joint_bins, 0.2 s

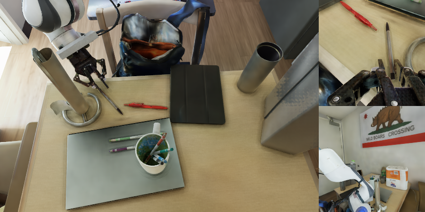R joints -40 45 9 -110 81 138 34, 594 -207 23, 59 49 -64, 63 -78 -2, 24. Camera 1013 -17 667, -45 2 -89, 6 100 -1

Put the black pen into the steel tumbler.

128 128 128 128 128 128 128 71
